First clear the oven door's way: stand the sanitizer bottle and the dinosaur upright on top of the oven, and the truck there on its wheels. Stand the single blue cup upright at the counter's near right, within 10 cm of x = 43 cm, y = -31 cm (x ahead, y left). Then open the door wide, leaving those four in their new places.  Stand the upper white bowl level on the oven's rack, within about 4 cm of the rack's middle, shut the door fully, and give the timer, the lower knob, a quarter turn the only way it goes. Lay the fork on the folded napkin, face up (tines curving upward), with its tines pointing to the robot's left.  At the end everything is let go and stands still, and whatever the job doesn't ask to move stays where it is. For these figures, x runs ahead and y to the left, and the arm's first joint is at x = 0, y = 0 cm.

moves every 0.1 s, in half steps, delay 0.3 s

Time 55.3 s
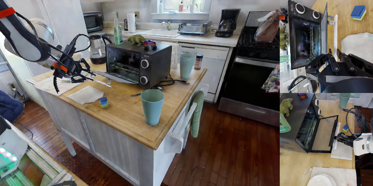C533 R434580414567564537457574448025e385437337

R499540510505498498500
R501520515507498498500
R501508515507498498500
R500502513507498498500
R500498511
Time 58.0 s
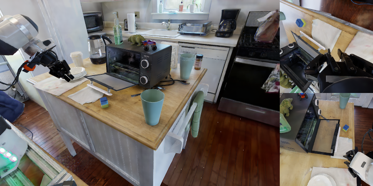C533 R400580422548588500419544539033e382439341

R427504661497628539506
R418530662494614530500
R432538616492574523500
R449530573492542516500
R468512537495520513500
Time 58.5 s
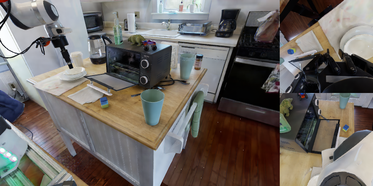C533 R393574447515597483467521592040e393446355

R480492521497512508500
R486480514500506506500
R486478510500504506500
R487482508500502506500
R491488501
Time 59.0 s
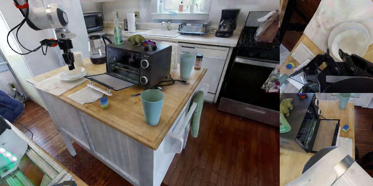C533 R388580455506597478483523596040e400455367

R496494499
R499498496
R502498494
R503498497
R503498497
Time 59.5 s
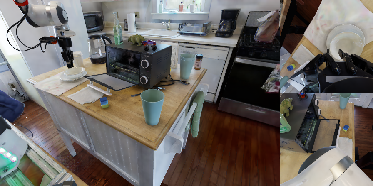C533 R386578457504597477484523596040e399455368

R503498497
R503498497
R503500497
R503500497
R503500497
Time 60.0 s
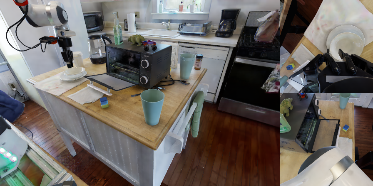C533 R386578457503597477483523596040e399455368

R501502496
R501502496
R499502496
hold
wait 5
R499534496
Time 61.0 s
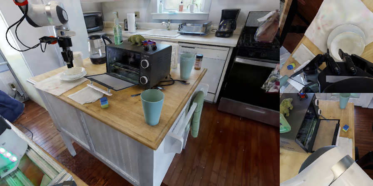C533 R386578456504597477483523596040e399455367

R500568487
R499584485
R498590489
R496566499501500498494
R497542509501498496494
R497524514504498495489
R498516516504498495494
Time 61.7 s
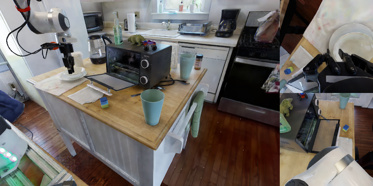C533 R387588452502597476483524596039e400456368

R500514517504498495489
R502514513502498494494
R500514513502500494474
R497514509501502496479
R498506506501502498481
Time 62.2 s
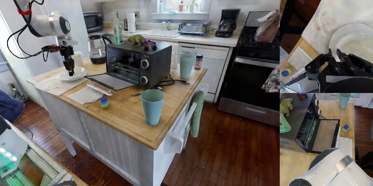C533 R387589452503597477482523596022e400457369

R497500501497502501486
R499494497497502501487
R498486495497502501487
R500472489499502502490
R501458485501502503490
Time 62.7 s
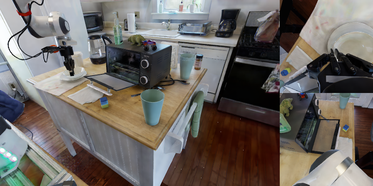C533 R387590453505598479483522596014e400456368

R500444481520502505490
R500432477537500509490
R500424468556500505489
R506418458568498494491
R509408450574502483492
R509402444576506478495
R522412442550508486500
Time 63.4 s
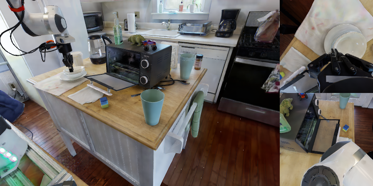C533 R386583457501600500483501599007e397450361

R531426441527506497500
R541438449511504506500
R554436455503500510497
R544440458502496513497
R562450443497492527497
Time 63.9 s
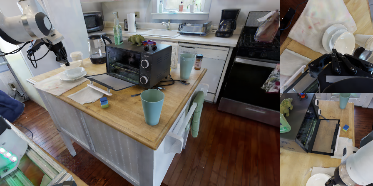C533 R387570450505594534486467593004e383438341

R548462447498490525497
R567466437497488539497
R581472431516498533497
R599474429536506530497
R605478424555516519497
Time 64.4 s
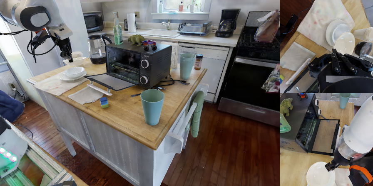C533 R399563442491594532490467594004e378436331

R601484417566522512497
R604488416554536496497
R612488416542550483497
R618490416528558474497
R616492422518558472497
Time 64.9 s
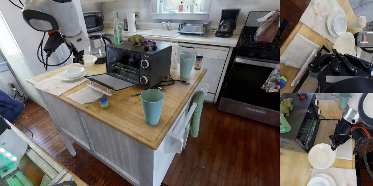C533 R421563429485580557508443582004e380435325

R622500443513552475497
R631508459510548476497
R603504483507532481497
R567504502502518488497
R533502516500506494497
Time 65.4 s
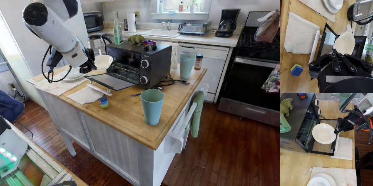C533 R441565415516573566525432569003e380435322

R514498522
R508494520
R510492514
R509492510
R509496505
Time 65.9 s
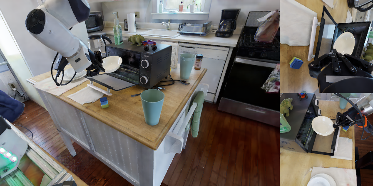C533 R450566413527571565529430565003e384435326

R506498502
hold
hold
hold
hold
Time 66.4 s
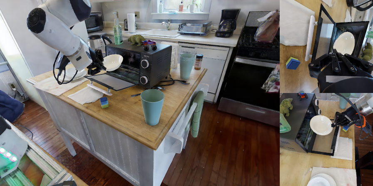C533 R451565414528570565528429564003e384436327

hold
R518506521495500502497
R538512543487500506497
R561516572487500506497
R574520596487500508497
R576524603491500507497
R574526602494500506497
R568526591494500504497
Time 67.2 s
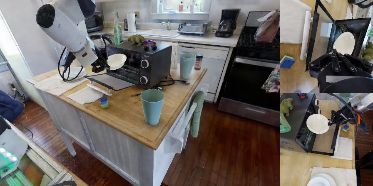C533 R458564421528573563528431567003e389437333

R564522584496502505497
R555518572502502501497
R550516564509502499497
R542518549519502494497
R537520540527500488497
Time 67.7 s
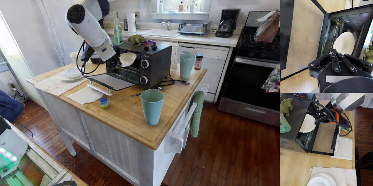C533 R470567436526574561529433569003e399442345

R531520528528498487497
R525518519526498486497
R514512514519498490497
R503508510513498492497
R494500504508496496514
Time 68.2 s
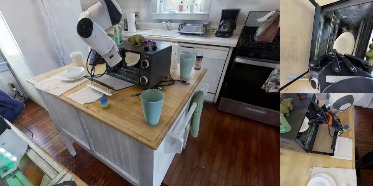C533 R476571444530565569527424559003e405446351

R490496503505496498505
R489484500504496499510
R490474499
R491472497503498499512
R491472497503498499507
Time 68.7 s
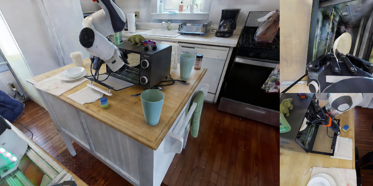C533 R478573445532560573525420555009e407448352

R489478494502498501513
R488484492500498500508
R486486491500498500506
R486488491
R486488491
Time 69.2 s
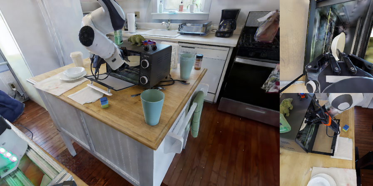C533 R479570446533559574524419554029e407447352

R487488489
R489488490
R489490490
R489492490
R490496492
R493500495
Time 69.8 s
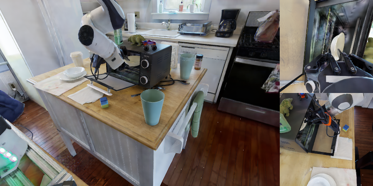C533 R478569446533559574523419554029e406447351

hold
hold
R503502503
R502502505
R502502505
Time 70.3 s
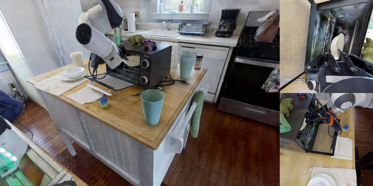C533 R477569444533559574523419554029e404446350

R502502505
R502502505
R502502505
R503502503
R503502503
R504504501
R503500499
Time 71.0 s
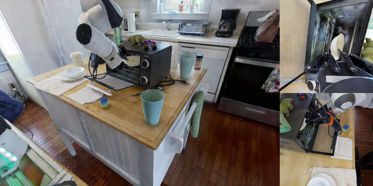C533 R477568445532559574523419554029e404445350

R499498496
R495490483
R491480471
R482466454
R474452440
R441458403
R408472370
R382492348502500505500
R368502337506500508500
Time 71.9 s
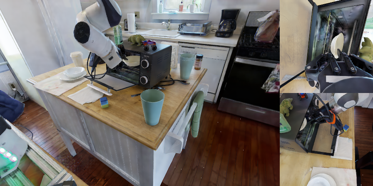C533 R475566440532559574524419554029e401443345

R368510337509500512500
R368514337512500515500
R373524343513500517500
R373532347513500517500
R422562409513502517500
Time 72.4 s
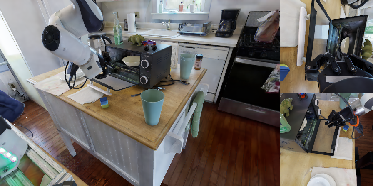C533 R456570416528562574530422555029e391437331

R471588469512502515500
R504572501507500509500
R519560507
R522542504
R523524500496500494500
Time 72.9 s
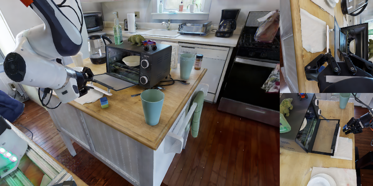C533 R439579398520558579540422548029e387435322

R522510499496500492500
R516504497498500495500
R510502497
R505500498
hold
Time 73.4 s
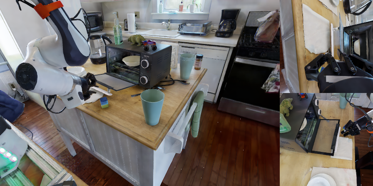C533 R440585399519559578541423549029e395437331

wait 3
R501512515
R505524534
R509534546
R507542553
R503536541499500502494
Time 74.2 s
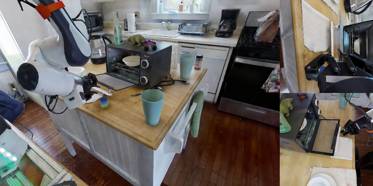C533 R442586399519559578540422549029e396438332

R499526527499500502494
R498502516500500500494
R498478512
R499450515
R499426515
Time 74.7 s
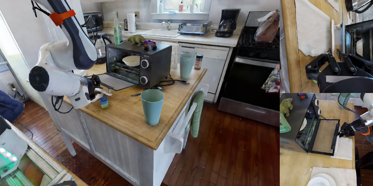C533 R443591404519560578540423549023e400440338

R502404520
R506382525
R515366537504502501500
R523356548506502502500
R534356561506502500500
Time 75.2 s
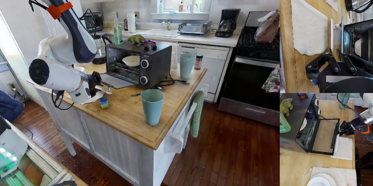C533 R444584405519562576540424551023e395438333

R541364570506502500500
R548380576
R551396579
R552416582
R554430582
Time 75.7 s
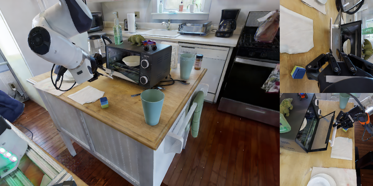C533 R451564414520560577539423550023e385435324

R551450579
R549466577498500506500
R545482571496500505504
R543490566495502507500
R535498559494502504500
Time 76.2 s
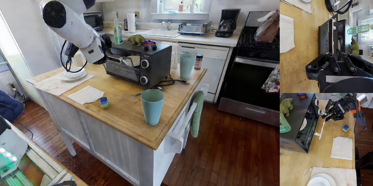C533 R461550426520558579539421548023e386435325

R531504551494502504500
R525506545494502504500
R520506539496502505500
R515504535496502505500
R512504532
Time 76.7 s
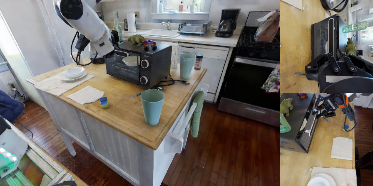C533 R468548435520559578539422549028e390437331

R507502524
R502502518
R502502518
R502502518
R502502518
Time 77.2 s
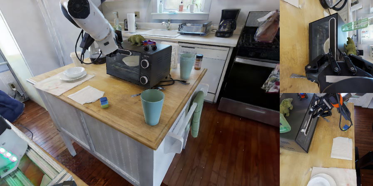C533 R470549438520559578540422549028e392437334

R502502518
R502502518
R502502518
R500502517
R500502517
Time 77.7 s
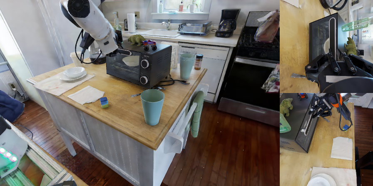C533 R471549438520560578540423549028e392438334

R500502517
R502502518
R502502518
R500494511499500502517
R499486504499500502517
R491470482499500502514
R485458459499500504506
R472476412504506501500
R459498369508512501500
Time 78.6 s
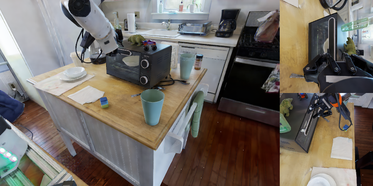C533 R471548438519560577540423550045e392437333

R471536346520524498508
R490560342530532494508
R524580364539540490512
R555592386543546487506
R584600417543548487511
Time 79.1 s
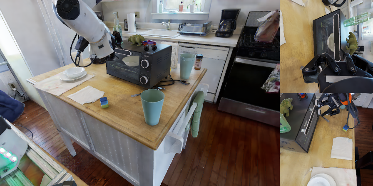C533 R470552421527557578545421542053e391436328

R601614442539550486506
R616620477534546489506
R625626501529542491500
R595594512517528493500
R563560514508516494500
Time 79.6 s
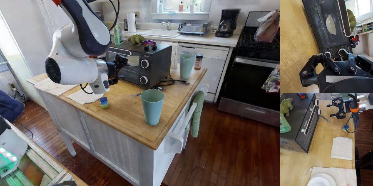C533 R484568405554532578547412504065e403441334

R533524509504508495500
R517496506501506496500
R510482501501504496500
R504482499501504496500
R501484498
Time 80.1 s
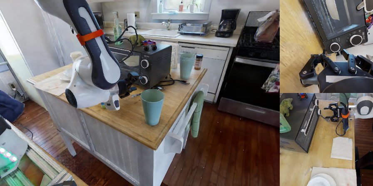C533 R495582406562526574546412493066e419452347

R496486499
R494488498
R493492495
R494496494
R494500494
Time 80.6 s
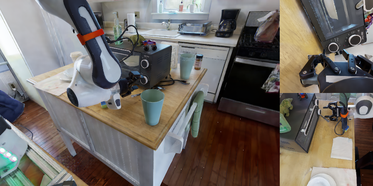C533 R497581407563525573544411492066e419452347

R496500494
hold
hold
hold
hold
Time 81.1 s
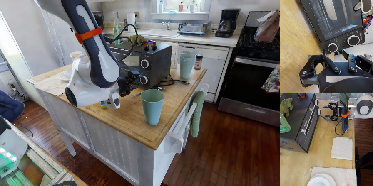C533 R496580406563525573544411492066e419451346

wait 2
R516506520
R531510538
R540512550
R544520556
R535526544
R526532535
R517532523e527524514
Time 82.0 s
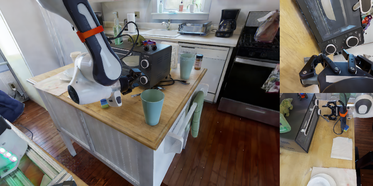C533 R499578410564523573543410491066e419451347

R513530517e524520510
R512524513499500504460
R514520509499500502460
R512520508499500502460
R516514510500500500460
